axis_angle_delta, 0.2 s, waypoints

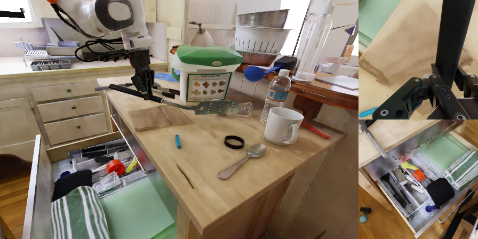R 591 -123 70, 7 -18 -98, 91 42 -1, 27. Camera 197 -634 310, 66 58 -47, 68 -73 4

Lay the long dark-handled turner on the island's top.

position: 2.1 -1.4 -2.1; rotation: -0.29 -0.63 0.72 2.1; gripper: 0.0
